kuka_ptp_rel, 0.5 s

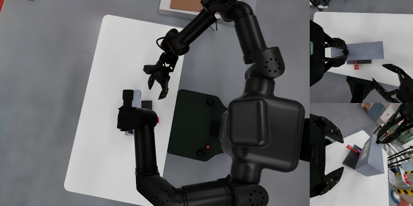R joints -91 -64 116 -111 -97 22 14, 401 -93 120, 16 75 -64, 67 -56 -49, 94. L joints -102 18 -97 -92 37 82 -59, 481 67 215, -1 1 -100, -98 -18 1, 22. Camera 368 57 1193, 2 -11 -99, -98 -22 1

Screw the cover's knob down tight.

R: GRIP(93.0)
L: PTP_REL {A1 -8.16, A2 7.86, A3 -15.15, A4 -5.01, A5 -16.29, A6 -52.19, A7 -13.21}
L: GRIP(0.0)
